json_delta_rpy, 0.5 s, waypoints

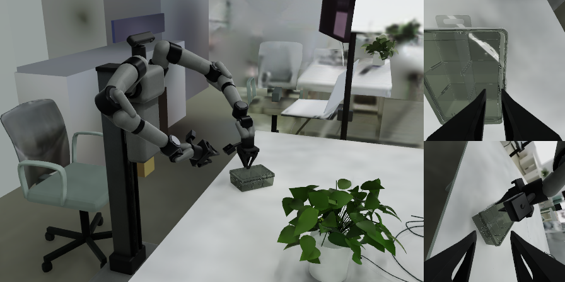R 344 -74 145, 45 79 -42, 66 2 75, 47. L 455 51 71, 0 0 -100, -70 72 0, 21. Camera 904 -1660 829, -32 88 -34, 94 34 0

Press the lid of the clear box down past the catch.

{"right": {"position": {"x": -0.1, "y": 0.0, "z": -0.1}, "grip": 0.53}, "left": {"position": {"x": -1.4, "y": -0.8, "z": -1.3}, "rotation": {"roll": 0.1, "pitch": 0.0, "yaw": -0.1}, "grip": 0.25}}
